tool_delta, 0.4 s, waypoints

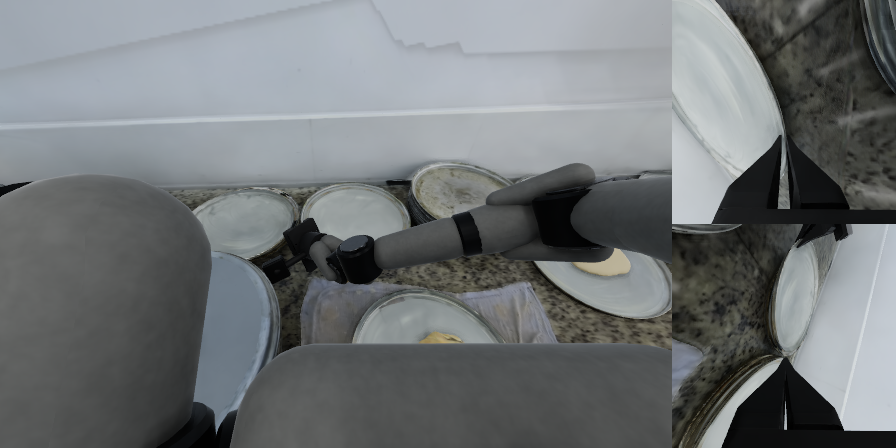R -107 465 393, -58 56 59, -39 -83 40, 0. L -380 559 412, 18 91 36, -40 40 -82, 6. Base. Camera 609, 0 72 70, 100 1 0

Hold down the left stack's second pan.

R500500500500500500500 L499498499500500500494 B500500500
